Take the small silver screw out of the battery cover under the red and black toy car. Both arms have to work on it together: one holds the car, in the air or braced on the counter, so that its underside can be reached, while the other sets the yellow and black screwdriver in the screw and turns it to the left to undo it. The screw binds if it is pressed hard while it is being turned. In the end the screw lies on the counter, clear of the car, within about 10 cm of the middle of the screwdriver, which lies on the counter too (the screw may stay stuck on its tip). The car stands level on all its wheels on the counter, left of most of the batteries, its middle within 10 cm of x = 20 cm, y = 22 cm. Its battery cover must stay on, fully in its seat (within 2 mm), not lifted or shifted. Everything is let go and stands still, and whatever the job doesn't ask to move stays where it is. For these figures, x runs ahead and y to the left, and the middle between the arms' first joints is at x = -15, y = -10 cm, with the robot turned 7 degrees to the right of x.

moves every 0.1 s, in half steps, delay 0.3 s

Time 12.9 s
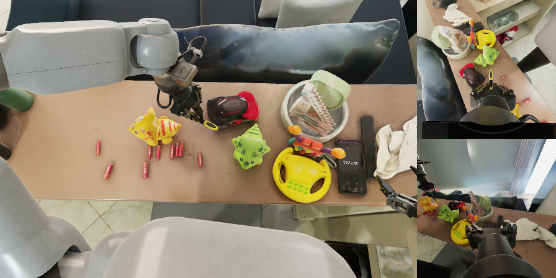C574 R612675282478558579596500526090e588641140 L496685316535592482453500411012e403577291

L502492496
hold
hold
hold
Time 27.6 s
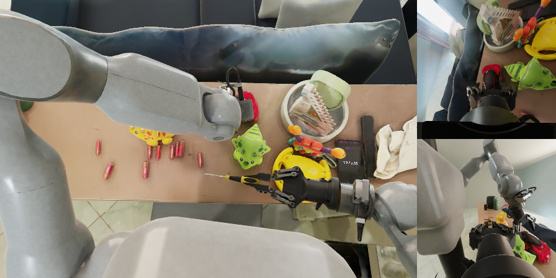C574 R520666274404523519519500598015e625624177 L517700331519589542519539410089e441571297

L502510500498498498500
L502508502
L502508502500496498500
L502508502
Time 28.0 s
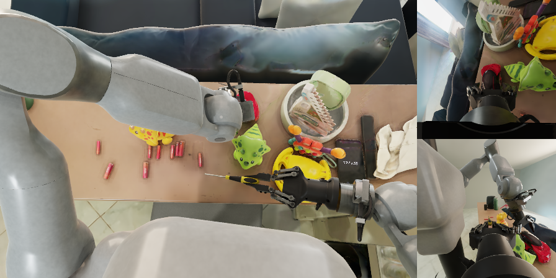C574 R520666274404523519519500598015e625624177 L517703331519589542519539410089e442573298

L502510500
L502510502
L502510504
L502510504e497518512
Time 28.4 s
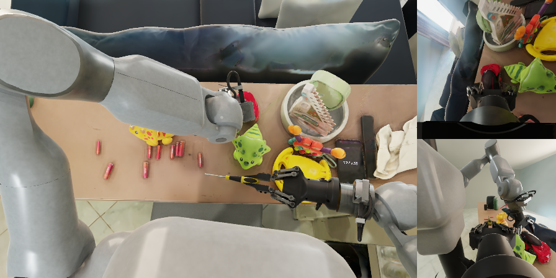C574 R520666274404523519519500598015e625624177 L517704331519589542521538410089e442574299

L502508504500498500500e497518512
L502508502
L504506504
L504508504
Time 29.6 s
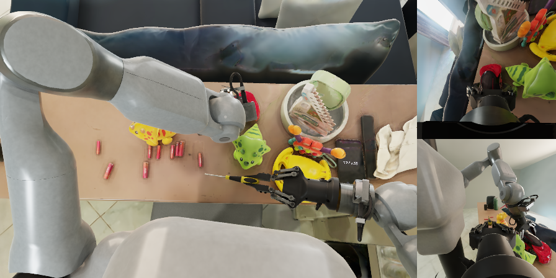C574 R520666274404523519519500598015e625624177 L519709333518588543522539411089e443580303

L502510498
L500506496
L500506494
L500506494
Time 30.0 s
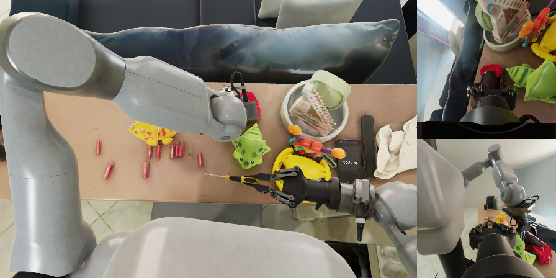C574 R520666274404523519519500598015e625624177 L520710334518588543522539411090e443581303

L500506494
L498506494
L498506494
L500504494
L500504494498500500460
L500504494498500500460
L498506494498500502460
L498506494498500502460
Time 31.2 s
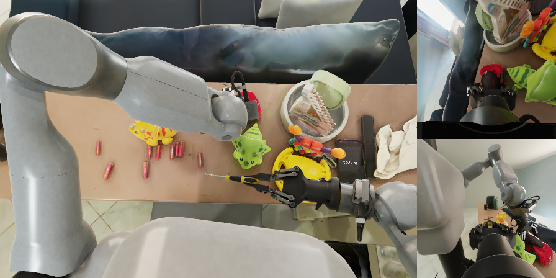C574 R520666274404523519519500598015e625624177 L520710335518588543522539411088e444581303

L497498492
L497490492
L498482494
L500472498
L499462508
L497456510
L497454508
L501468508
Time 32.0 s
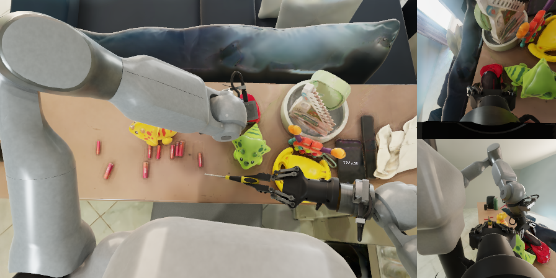C574 R520666274404523519519500598015e625624177 L519707332518589541522537410088e442579302

L503482508e501486490
L501490508e504490494
L503490508
L503490508
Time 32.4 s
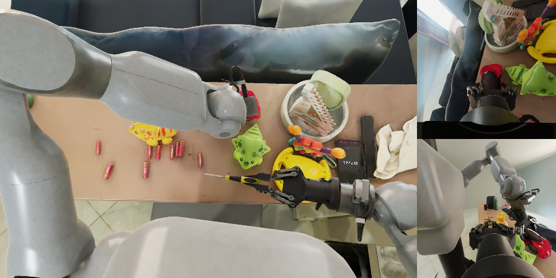C574 R520666274404523519519500598015e625624177 L518702332518589541522537410088e440576300

L503490510
L503492508
L502496504
L502496504
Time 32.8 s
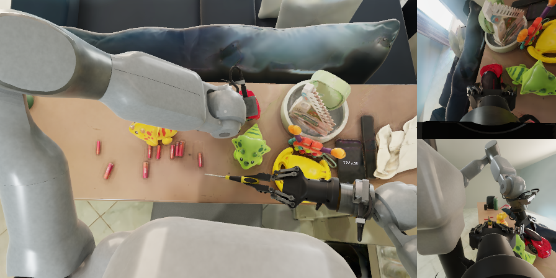C574 R520666274404523519519500598015e625624177 L518702333518589542522538410088e440575300

hold
hold
hold
hold
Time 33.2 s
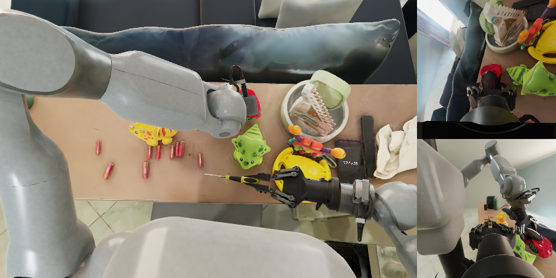C574 R520666274404523519519500598015e625624177 L518701333518589542522538410088e440574299

L492484497
L484470493
L477462491500500498490
L477464489
L475464490e484456463
L477462489500500498490e487452457
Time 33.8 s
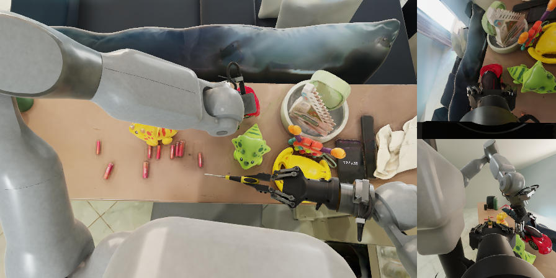C574 R520666274404523519519500598015e625624177 L517697333519589543523538410088e437572297

L473464492
L471468488500498496490
L469470486
L469470484498498496490e477462453
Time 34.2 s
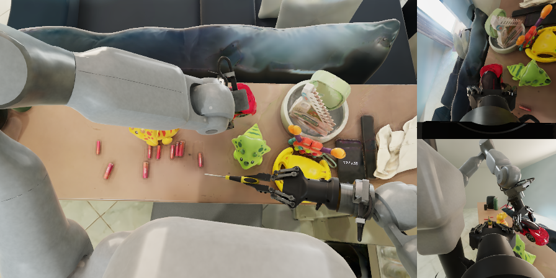C574 R520666274404523519519500598015e625624177 L512689331520588542523538410088e432564291

L469472486498498496490e483458447
L465472488500498496490
L465476484500498496490
L465476482498500494490e471472450
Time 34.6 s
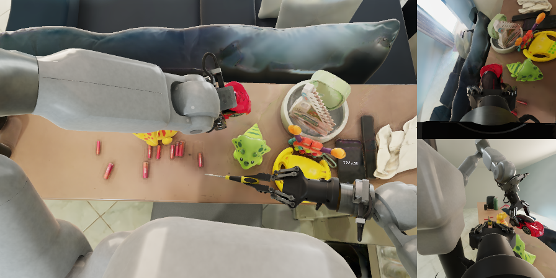C574 R520666274404523519519500598015e625624177 L507682329523588542526536410088e425559284

L465476482498500494490e476468443
L461474488500498496490
L465476484500498496490
L465476484498498494490e474478444
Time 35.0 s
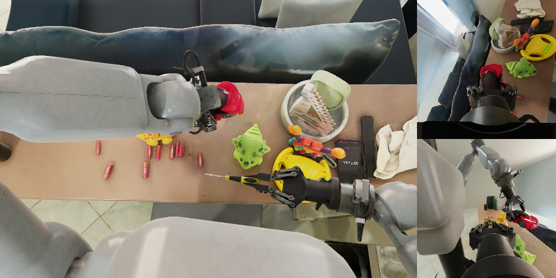C574 R520666274404523519519500598015e625624177 L501677326526587541528534410088e419554275

L463478482498498494490e482474435
L461476486500496496490
L467484484498498494490
L471488488498498494490
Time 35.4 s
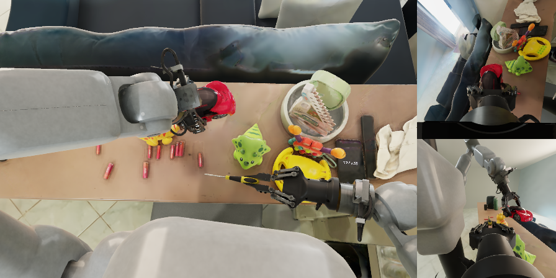C574 R520666274404523519519500598015e625624177 L495671323530587540530532410088e411550264

L471492488498498494490e493486452
L471492486500498494490e499482448
L467494488500496496490
L471496486498496494490
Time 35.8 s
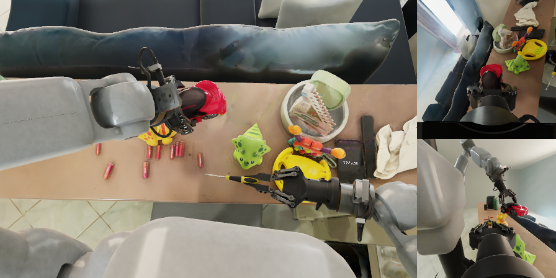C574 R520666274404523519519500598015e625624177 L489667320533585540533529410088e404549256

L473496488497498492490
L473496486497498492490e474506464
L473498486497498490490e477504461
L471500488497496492490
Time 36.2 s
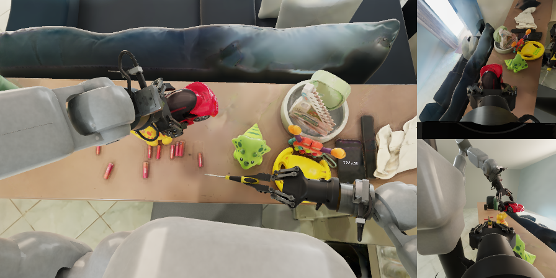C574 R520666274404523519519500598015e625624177 L483666318536584540536527411088e401548247

L469502486495496490490
L471500486497498490490
L471500486497496490490
L473502486497496490490
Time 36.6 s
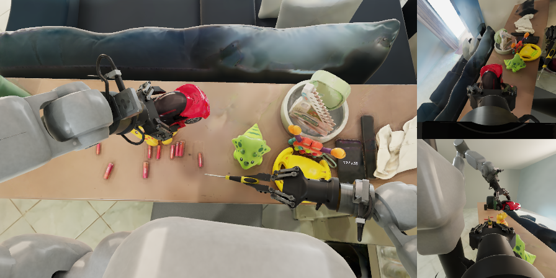C574 R520666274404523519519500598015e625624177 L478665316541582539539524411088e394551240

L475502486497498490490
L473502486495498490490
L473500486495496490490
L473500488497496490490
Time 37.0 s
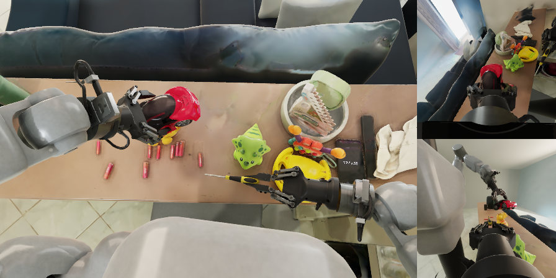C574 R520666274404523519519500598015e625624177 L473664314546580539542520411088e386556234

L475500486497496490490
L473500486497496490490
L473500486497498490490
L473500486497498490490
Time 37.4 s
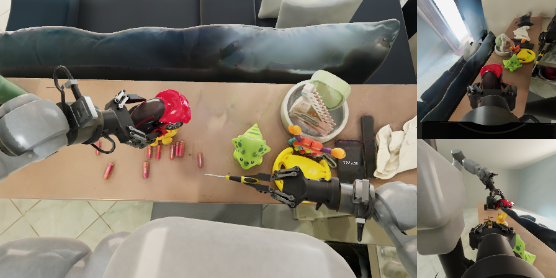C574 R520666274404523519519500598015e625624177 L467664311550577538544515412088e379561226

L473500486497496490490
L475500488497496490490
L475502488497496488490
L473502488497496488490
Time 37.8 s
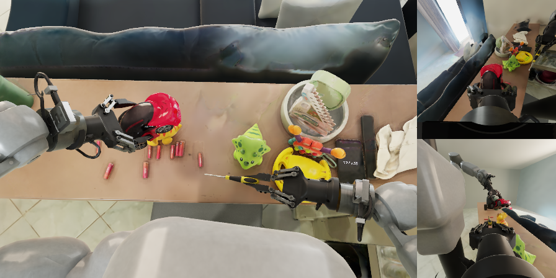C574 R520666274404523519519500598015e625624177 L462664309555575538546511412088e376565218

L471502488497496488490
L469504490497496488490
L469506490495494488490
L469506490495494488490
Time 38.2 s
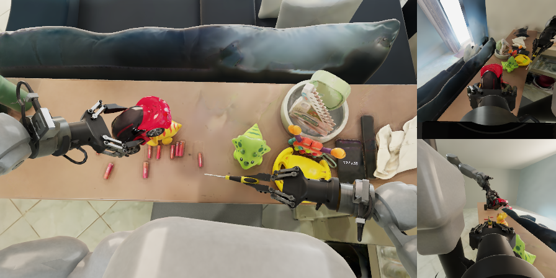C574 R520666274404523519519500598015e625624177 L457664306560571538549506413088e375568211

L471506492497496488490
L469508492497496486490
L469508492495494486490
L469510492495494486490
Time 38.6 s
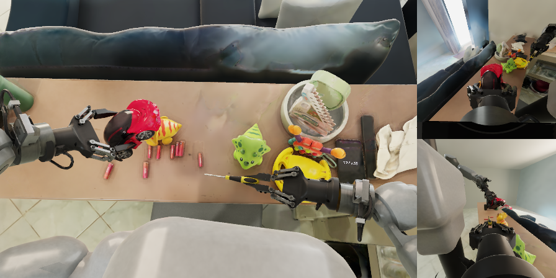C574 R520666274404523519519500598015e625624177 L452665304565566538551500414088e375569206

L471510492497494486490
L471512492495494486490
L473512492495494484490
L473514492497494484490
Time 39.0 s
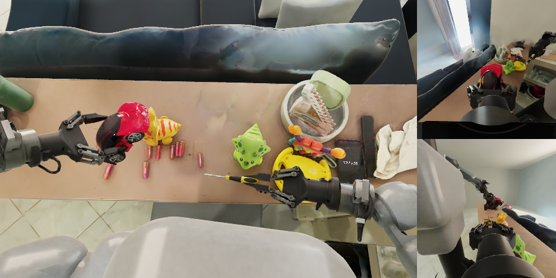C574 R520666274404523519519500598015e625624177 L445666302570559539553492416088e375571203

L473514492497496484490
L473514492495496484490
L472514494495494484490
L471512492495494484490
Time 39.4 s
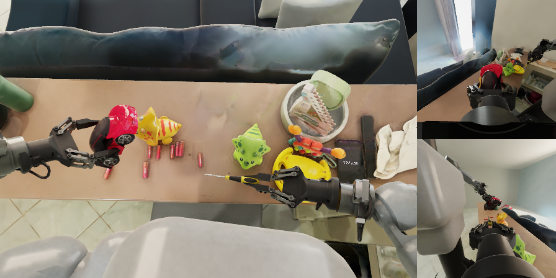C574 R520666274404523519519500598015e625624177 L441668300575553540554485417088e374572203

L473512492495494484490
L471512492497494484490
L473514492497496484490
L471514492495496484490
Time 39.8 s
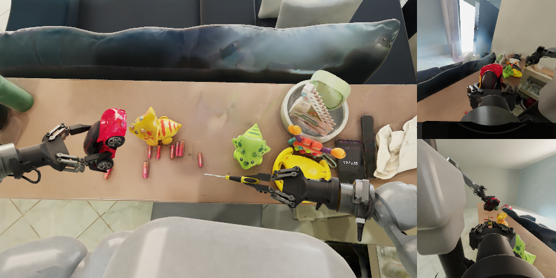C574 R520666274404523519519500598015e625624177 L435671299580545541555476420088e371575205

L473512492495494484490
L471514492495494484490
L473514492495496484490
L472514494497496484490
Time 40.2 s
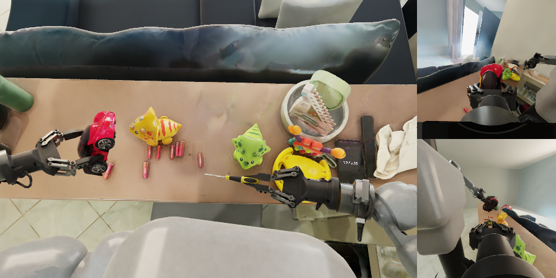C574 R520666274404523519519500598015e625624177 L430673297583537542554468422088e368578207

L474514494497494486490
L473516492495494486490
L475516492495496484490
L475518492497496484490
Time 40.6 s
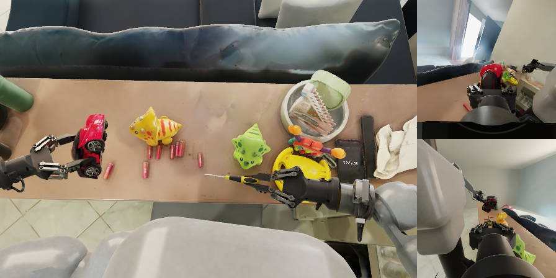C574 R520666274404523519519500598015e625624177 L426675296585529543552461424088e365582210

L476520494497496486490
L476520494495496486490
L476520494495494486490
L478522493497494486490
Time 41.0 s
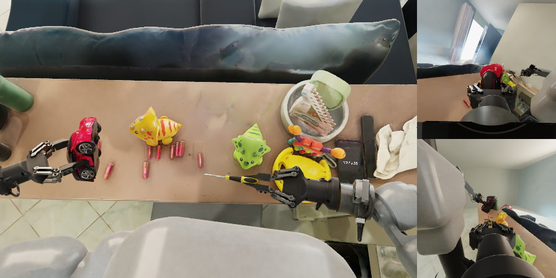C574 R520666274404523519519500598015e625624177 L421678294587521545549454426088e362587213

L480522493497496486490
L480522493495498488490
L482524495495498490490
L484524497497496490490e488534503
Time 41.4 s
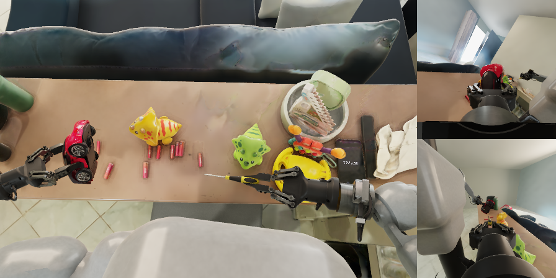C574 R520666274404523519519500598015e625624177 L417682294587513547547447429088e359593216

L488522495497496490490e490534499
L490516497497498492490
L492514497498498494490
L492514497498498494490
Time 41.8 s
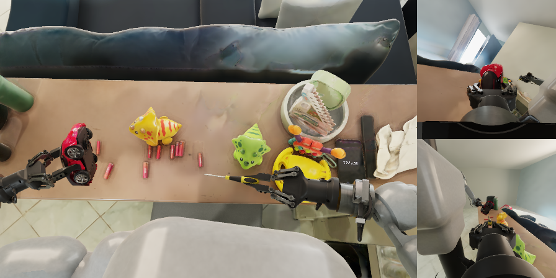C574 R520666274404523519519500598015e625624177 L413687293587507549544442431088e356600219

L492514495500498494490
L492512497500498494490
L494512496e496520496
L494510496498500496490e495518492
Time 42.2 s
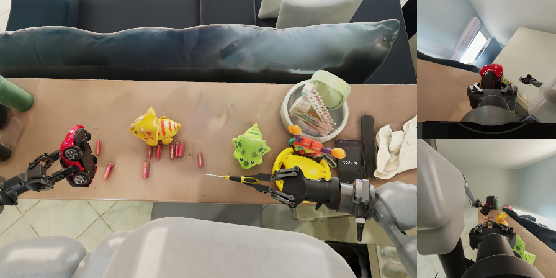C574 R520666274404523519519500598015e625624177 L412689293587505550542440432088e355603220

L496506498
L498508498
L500508498
L500508498
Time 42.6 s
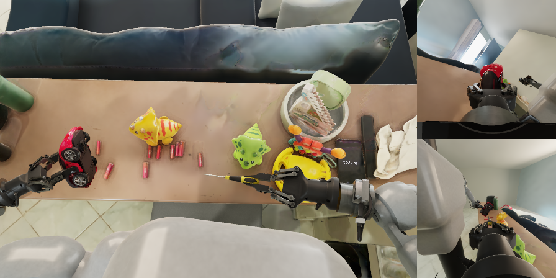C574 R520666274404523519519500598015e625624177 L410692292586503550541439433088e354607220

L500508498500500498490
L500508498e498516494
L500508498e497516492
L498508498
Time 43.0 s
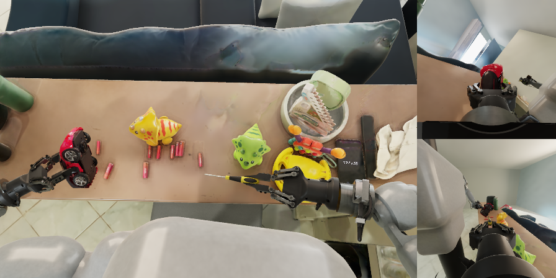C574 R520666274404523519519500598015e625624177 L410693292586502550541438433088e354608221

L498510498500498498490
L500508498
L502506496
hold
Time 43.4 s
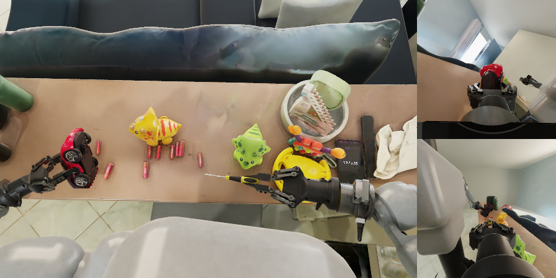C574 R520666274404523519519500598015e625624177 L410695292586502551541438433088e354611221

hold
hold
hold
hold
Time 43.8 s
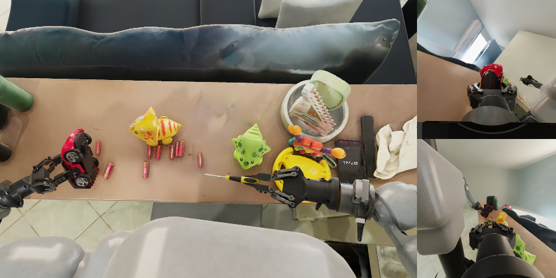C574 R520666274404523519519500598015e625624177 L410696292586501551541438433088e353612222

hold
L500504500
L500508500498500498490
L500508500
L498508500
L498506498
L500506498
L500506500e499510490
L500508500e499512490
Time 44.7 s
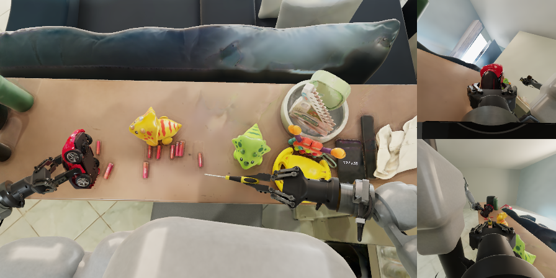C574 R520666274404523519519500598015e625624177 L410697292586501551540437433088e353613223

L496508500
L494510500
L500500500500500500490
hold
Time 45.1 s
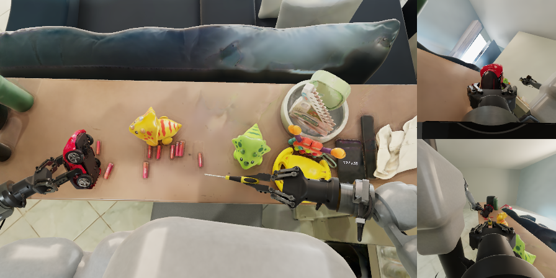C574 R520666274404523519519500598015e625624177 L411698292586500551539437433088e353614222

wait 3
L498504500
L498506500
L498506500
L500506500
L500506500
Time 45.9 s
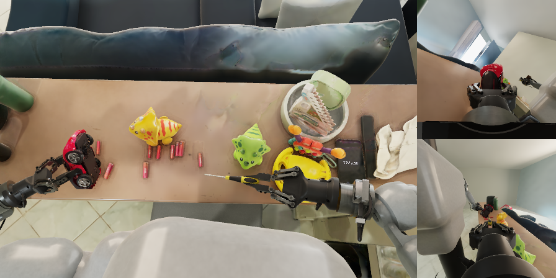C574 R520666274404523519519500598015e625624177 L411698292586499551539437433088e353614222

L500506500
L498506500
L498506500
L500506500
L500506500
R496498504500500504490e505500508 L498506500
R485492513497500508490e512498527 L498506500
R467490524487502515490e524498555 L498506500
R450488533481502521490e531498582 L498506500
R434492540474502526490e533504608 L498506500
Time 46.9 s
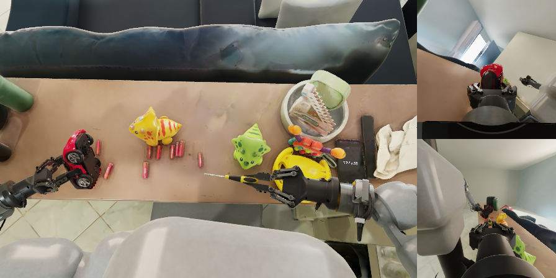C574 R520666275404521519519500598015e625624179 L411698292586499550539437432088e353614222

R419500545466504528490e530514630 L498506500
R405514546458504529490e523526647 L498506500
R392530541450504527490e512542658 L498506500
R382548532444502526490e496556663 L498506500
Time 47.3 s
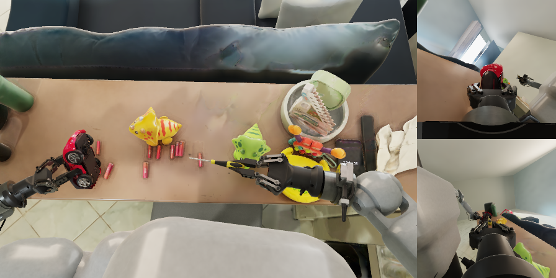C574 R510663284403509522523518596015e630624195 L411698292586499550539437432088e353614222

R373564516439502522490e478568660 L498506500
R366580499435500516490e462582651 L498506500
R362590473435496510490e449590636 L498506500
R363592451436494506490e437592618 L498506500
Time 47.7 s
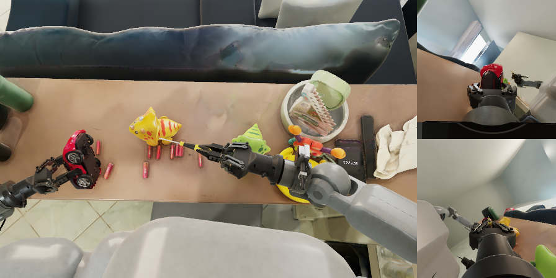C574 R490669294404499527522554581015e631632224 L411698292586499550539437432088e353614222

R369584432442492504490e430590601 L498506500
R383572421448490501490e431582579 L498506500
R403558424458490499490e436570558 L498506500
R426540435470492498490e449554541 L498506500
